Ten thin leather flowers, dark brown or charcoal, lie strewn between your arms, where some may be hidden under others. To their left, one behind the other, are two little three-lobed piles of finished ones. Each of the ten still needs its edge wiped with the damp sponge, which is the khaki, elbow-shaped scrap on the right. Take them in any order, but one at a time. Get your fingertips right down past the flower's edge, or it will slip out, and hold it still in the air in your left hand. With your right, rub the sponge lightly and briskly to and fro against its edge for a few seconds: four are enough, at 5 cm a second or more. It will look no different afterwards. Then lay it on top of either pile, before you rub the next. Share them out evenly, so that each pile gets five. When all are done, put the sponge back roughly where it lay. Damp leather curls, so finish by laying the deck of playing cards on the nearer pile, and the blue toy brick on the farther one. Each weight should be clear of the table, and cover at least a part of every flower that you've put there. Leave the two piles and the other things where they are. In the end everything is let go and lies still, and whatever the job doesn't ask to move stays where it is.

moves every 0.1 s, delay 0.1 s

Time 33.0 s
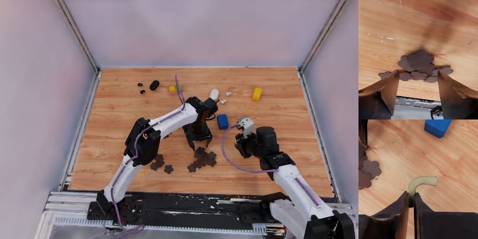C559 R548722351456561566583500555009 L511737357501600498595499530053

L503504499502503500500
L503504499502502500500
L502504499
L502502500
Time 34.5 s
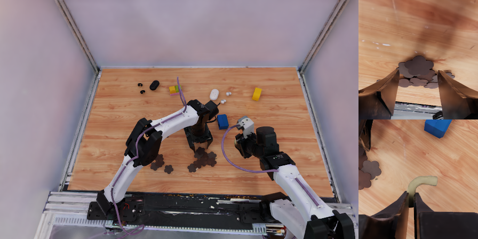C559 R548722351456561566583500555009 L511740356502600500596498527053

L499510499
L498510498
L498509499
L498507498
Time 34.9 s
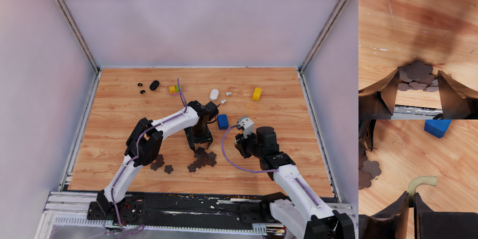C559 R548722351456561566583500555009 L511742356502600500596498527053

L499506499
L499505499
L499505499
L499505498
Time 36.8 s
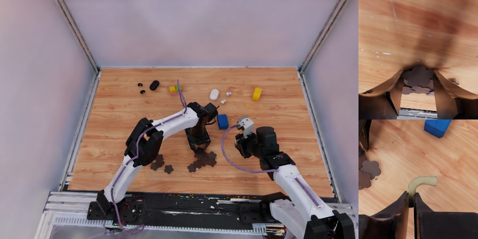C559 R548722351456561566584500555009 L510743356501600501597499526040

L503490500
L503478500
R489502497500499500491 L503474500500498499490
R478503495500497500491 L504471501500497498490
R465506492500496500491 L503468502500492498490
R456508489500495501491 L502467501499486497490
R461509491 L502465502500484497490
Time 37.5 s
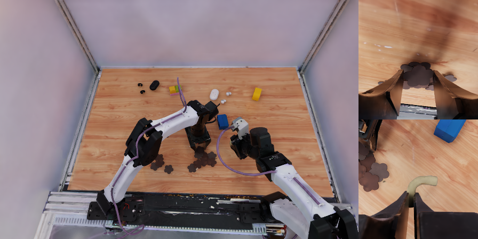C559 R542722350454561564581499559009 L510740356500600500596500528040

R463510492499500501491 L498465506500482496490
R464510493500501501491 L494462509501481495490
R463509494500501501491 L493460512502480494490
R461506495501500502491 L488461514502479494490
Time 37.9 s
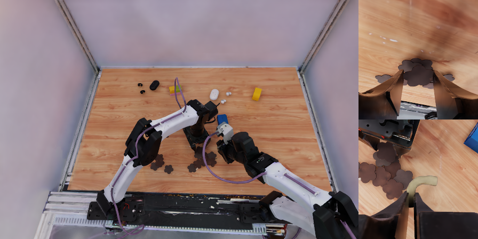C559 R529725346450563560577500564009 L510739356498600499592502539040

R464503499502501502491 L486465514501480494490
R466498502503501503491 L486471511500482495490
R468493504504501504491 L490474509500484495490
R475487507504502505491 L495475507501488495490
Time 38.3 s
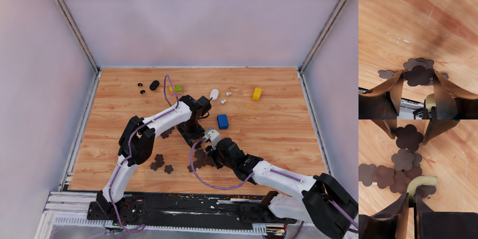C559 R519731343450565557574499567009 L505736359499600499585502553040

R478487510504501505491 L497475507501489494490
R481488511503501504491 L498474508502489494490
R481490510503500503491 L497474508502489493490
R482491508503499503491 L498474510503489493490
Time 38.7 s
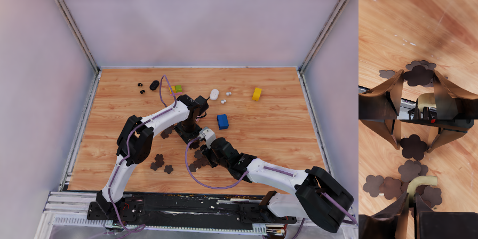C559 R514730345449564558575499567009 L503736359498600497581503559040

R483491507503499503491 L499474509503490493490
R483491508502499503491 L500473510503490493490
R483491507502499503491 L500474509503490494490
R483490507502498503491 L499475509502491494490
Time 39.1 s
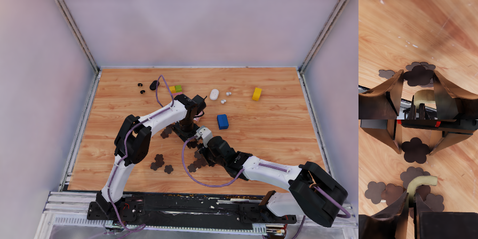C559 R512730346449564558574499567009 L502735360499600497577502564040

R486491504502498503491 L500475508503492494490
R489491503502499503491 L501475507503494494490
R490491501502498503491 L501475506503495494490
R491491501502498503491 L502475507503495494490
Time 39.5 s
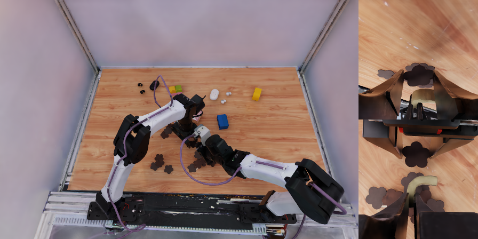C559 R510730347448563558574499567009 L501735361499600497575503566040

R491492501502498503491 L502475507503495494490
R491492501502499503491 L502478506503496495490
R492492500502499502491 L502484504502498496490
R493494500 L502493501
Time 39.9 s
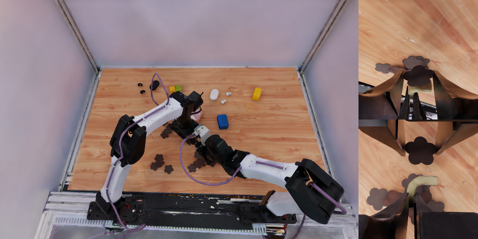C559 R509729348447562558574499568009 L501730362503600500572497569040

R496496501
L500503500
L500503500
R502501500 L500503500
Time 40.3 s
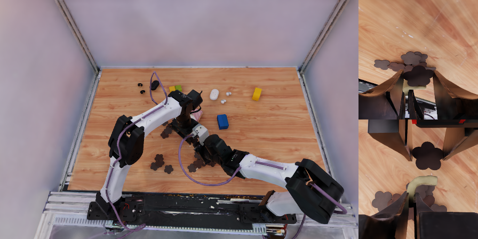C559 R507727348446561558573500568009 L502728362505600500572496569040

R502501500 L500503501
R502501500 L500503501
R502501500 L500502501
R502501500 L500502501
L500502500
R501501500 L499503500
L499504499
L499504499
L499504499
L499503499
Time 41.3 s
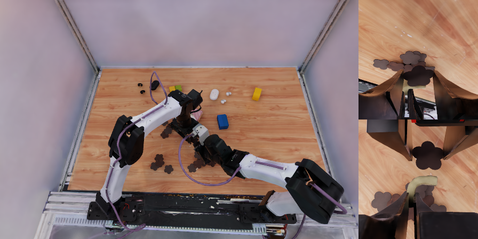C559 R508727348446561559573499568009 L502728363505600501572496569040

L499502499
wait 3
R501501500 L503505495499501501490
L506510490498503502490
R497501495499498500491 L507509489498503502490
